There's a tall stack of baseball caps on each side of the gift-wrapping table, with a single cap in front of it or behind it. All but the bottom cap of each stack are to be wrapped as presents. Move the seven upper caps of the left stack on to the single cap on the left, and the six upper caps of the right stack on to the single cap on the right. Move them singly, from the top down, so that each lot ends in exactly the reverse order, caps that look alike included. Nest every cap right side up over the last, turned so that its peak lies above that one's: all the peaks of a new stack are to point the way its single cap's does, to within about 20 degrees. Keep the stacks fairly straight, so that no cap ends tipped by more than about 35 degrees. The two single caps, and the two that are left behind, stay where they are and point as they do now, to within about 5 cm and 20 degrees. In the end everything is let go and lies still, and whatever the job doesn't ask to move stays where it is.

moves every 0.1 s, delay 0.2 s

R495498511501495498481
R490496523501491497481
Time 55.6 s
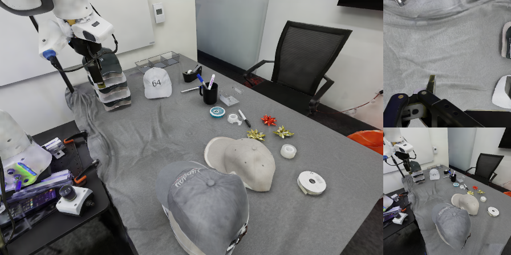C542 R419576397485596524464472589088e323478335

R482493540503482494484
R476490554504476491494
R473488561506471490500
R471487563507469489500
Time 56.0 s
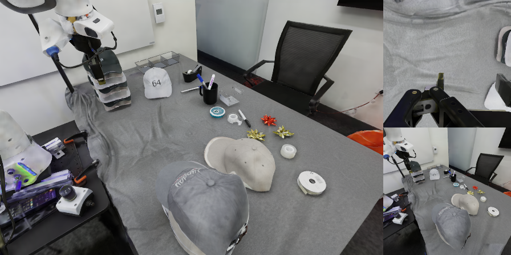C542 R415576405485596522452473583069e324478334

R471487562507468489500
R472487562508468489500
R473486562508468490500
R474486563508468491500
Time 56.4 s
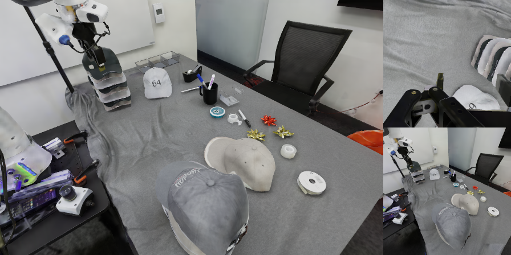C542 R406573424487596523426475562069e327478332

R475486564508467491500
R476488566507467491500
R476490567507467492500
R476492568507467492500
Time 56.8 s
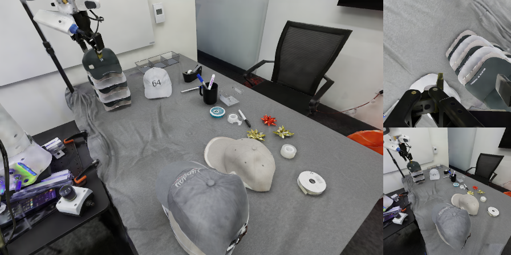C542 R396568441489596527408480533069e331477333

R477493568508467493500
R477495569508467493500
R477497570509467493500
R476499570509467493500
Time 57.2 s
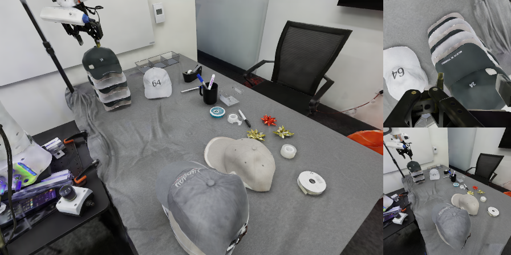C542 R387566460487595530401486500069e338475339

R475503571509467493500
R475506571509467494500
R474512572510468494500
R474518574510469494500
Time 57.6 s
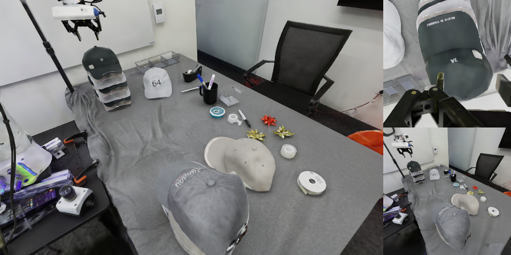C542 R378566478483593533406494467069e344473351

R476526569507477496500
R478533564505485497500
R484535552503492499500
R488534541502496499500
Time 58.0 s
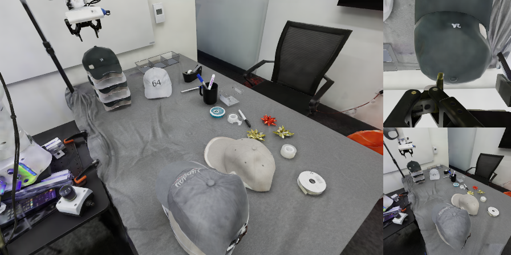C542 R370572496478591535416501445069e348474366

R493528529
R496522522
R498512515
R500504511
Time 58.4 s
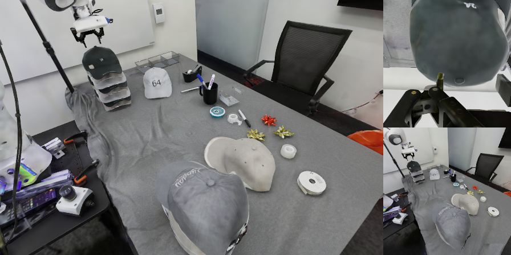C542 R366583504478591534418502443069e349476377

R500500508
R500498507
R500498506
R500498506
